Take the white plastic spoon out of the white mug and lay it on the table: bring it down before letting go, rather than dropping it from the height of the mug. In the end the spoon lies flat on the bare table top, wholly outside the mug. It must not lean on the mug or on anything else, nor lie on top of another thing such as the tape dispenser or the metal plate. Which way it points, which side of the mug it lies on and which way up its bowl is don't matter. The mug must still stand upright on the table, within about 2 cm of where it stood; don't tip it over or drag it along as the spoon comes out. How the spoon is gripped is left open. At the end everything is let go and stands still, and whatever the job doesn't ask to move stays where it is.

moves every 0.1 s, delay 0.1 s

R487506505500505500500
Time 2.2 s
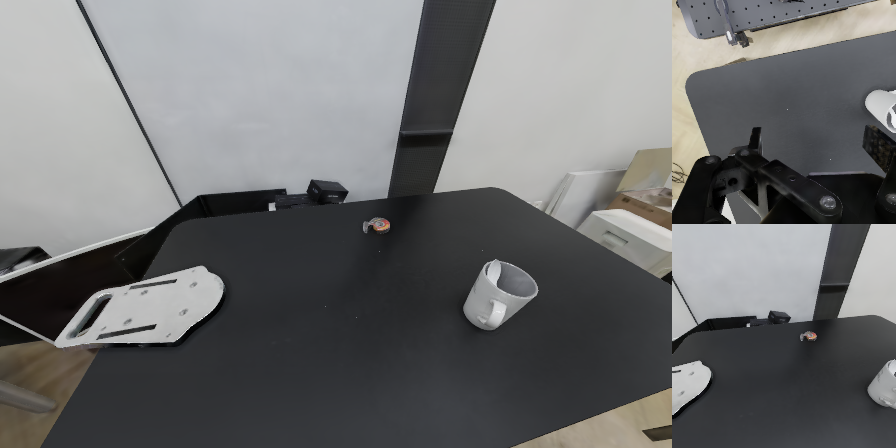C537 R646516290504600502400504497088e632436171

R474511510500509500500
R473511511500509500500
R466514515500514501500
R462516517501518502500
R466515516501518502500
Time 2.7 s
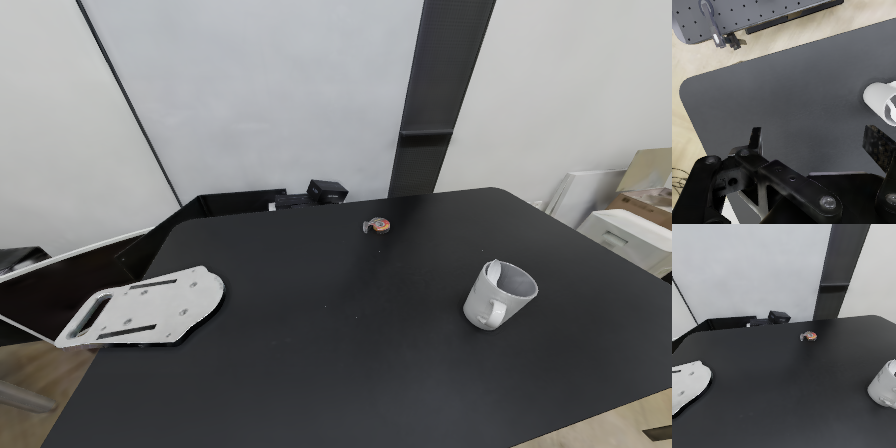C537 R639519293505600501400505507088e631435173

R463517516501519502500
R461519517501521502500
R465517515501519502500
R463518516500520502500
R461520517500522502500
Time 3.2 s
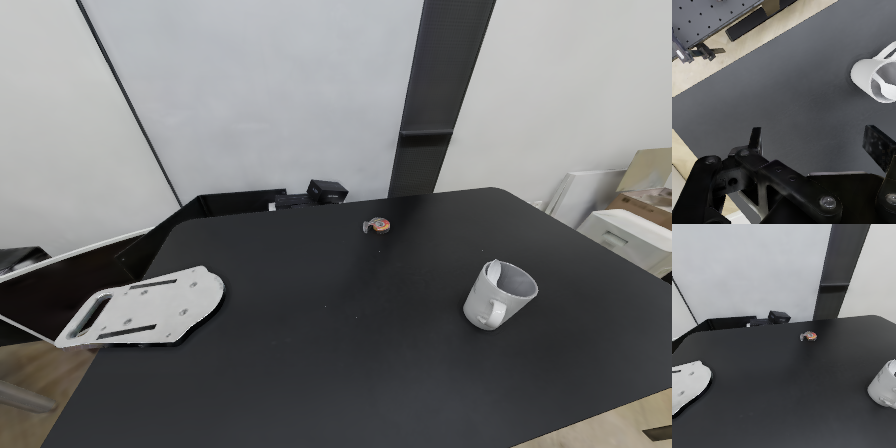C537 R626525298504600501404504529088e629432180

R466517516500520502500
R464518517500520502500
R462519519500522502500
R465516518501519502500
R463518518500520502500
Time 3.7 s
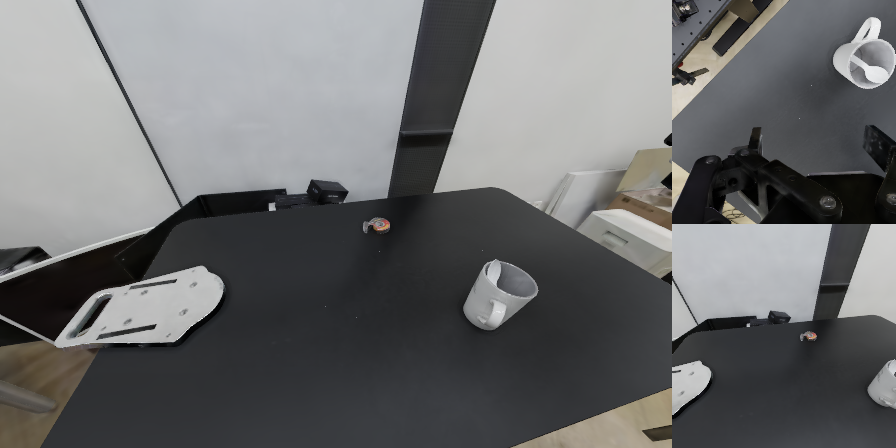C537 R613534303504600500415503553088e626429190

R461520519500522503500
R466518517500520503500
R465521518500520503500
R464523519500522503500
R467521517500520503500
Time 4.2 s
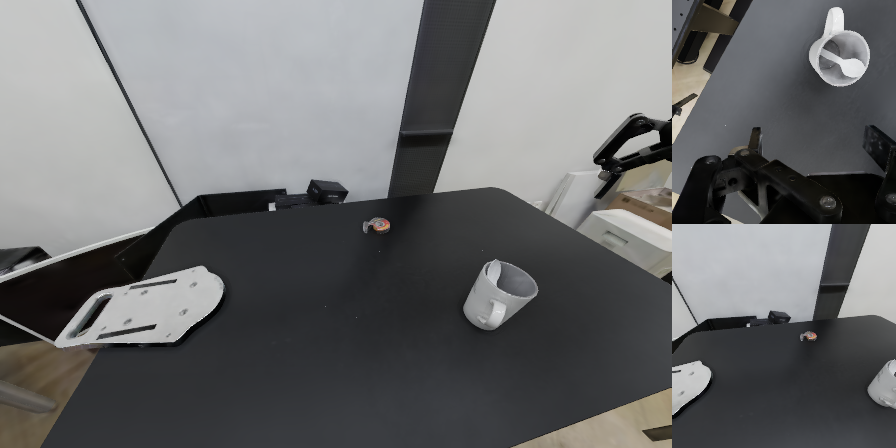C537 R603541307503600501428502570088e623427199

R466524518499521503500
R465526518499522503500
R470523517499520502500
R470527517500520502500
R473527517500520502500
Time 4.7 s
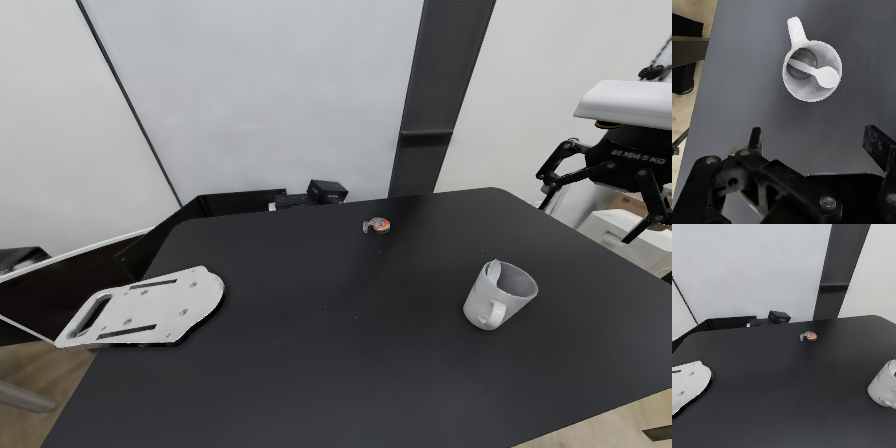C537 R590551311502600500449501586088e621426212

R476526517500519502500
R484519514500514501500
R488516514500511501500
R491514513500508500500
R492513512500507500500
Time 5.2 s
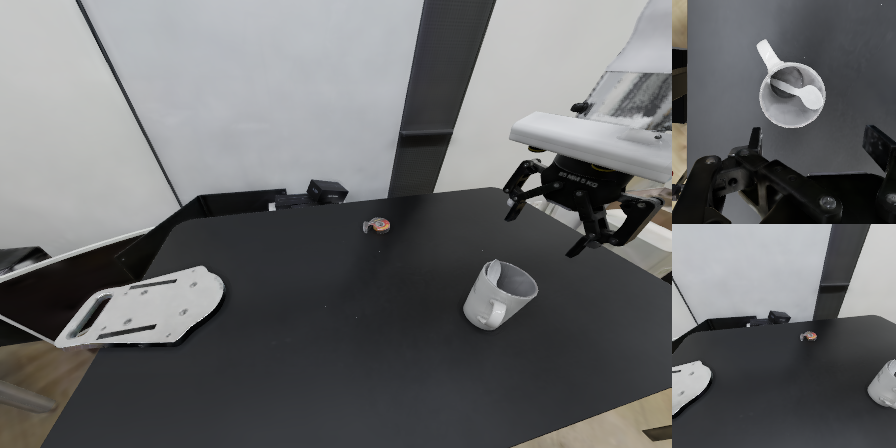C537 R584558313500600499463500593088e619427222

R492512511501506500500
R493510510501505500500
R494509509501505499500
R495508508501504499500
R495507509501504500500
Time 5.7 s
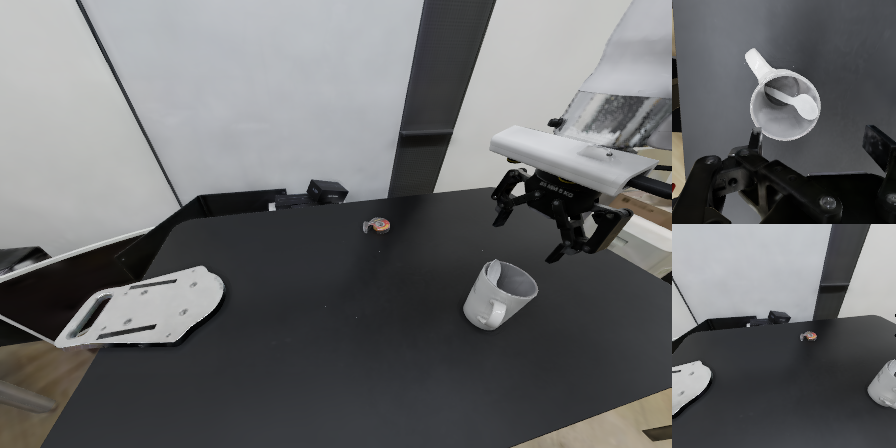C537 R581563315500600499469500595088e619428228

R495507508500504500500
R496504508500503500500
R498502507
R498500507
R499499506
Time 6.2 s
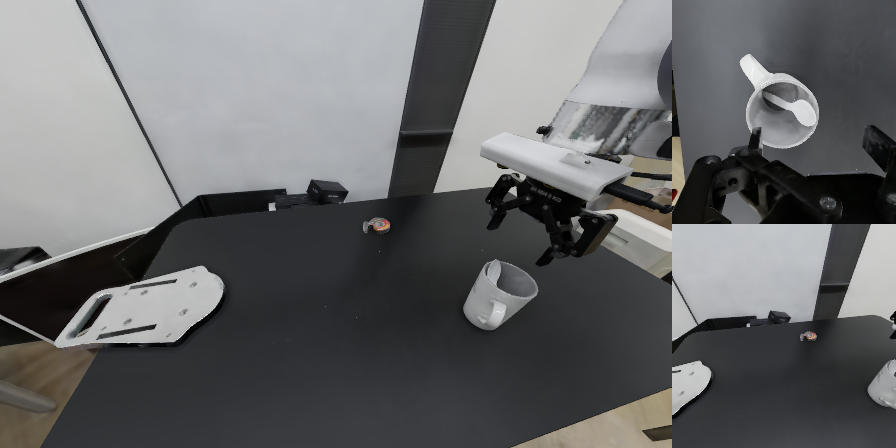C537 R580565315499600499471501596088e619428230

R500499506
R500499506
R500499505
R500500503
hold
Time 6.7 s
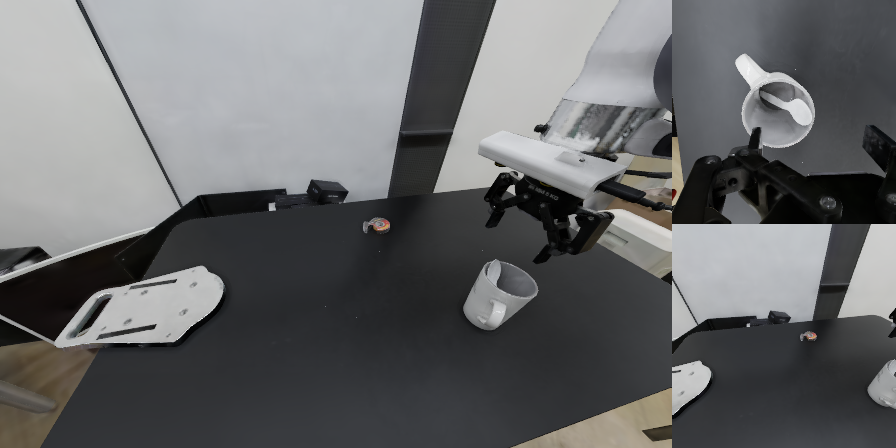C537 R579565317500600499472500596088e619428231

hold
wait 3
R502507499
R503514499
R504522498500501500500
R504527497
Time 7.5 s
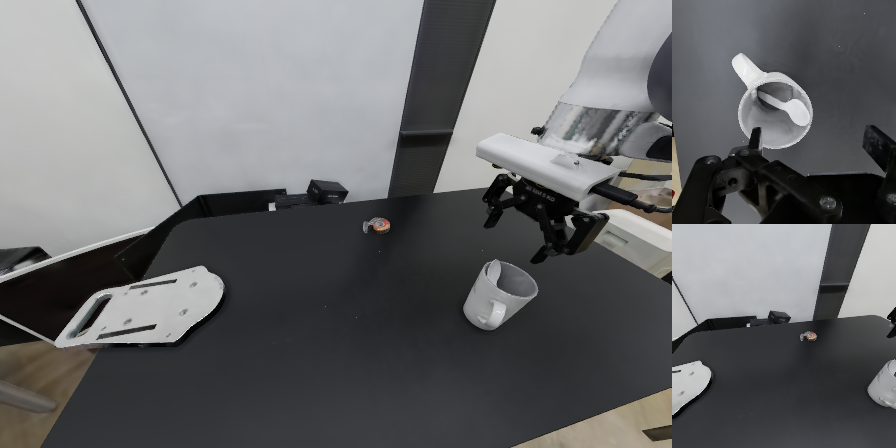C537 R579566317500600500472500596088e619429233

R504528497
R504526497500502500500
R504520497
R504515498
R504508498500500499460
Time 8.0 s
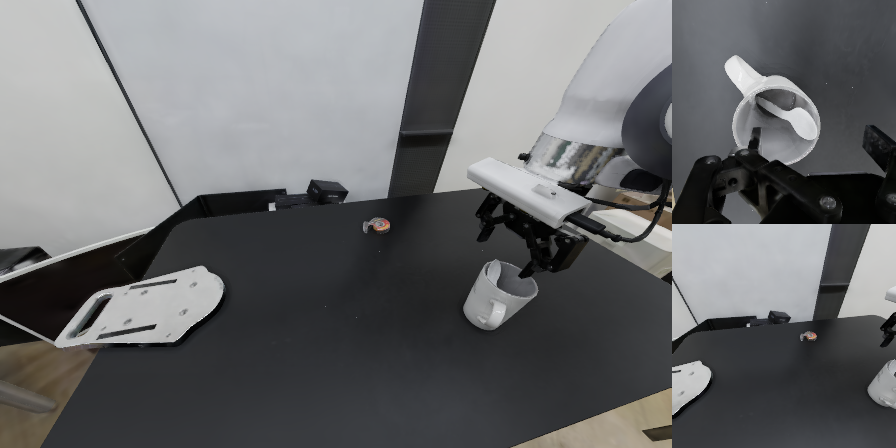C537 R579576317499600500474500597088e619431240

R504504498500500499460
R504501498500500499460
R504500498501500500460
R504500498501500500460
R504500498500500500460
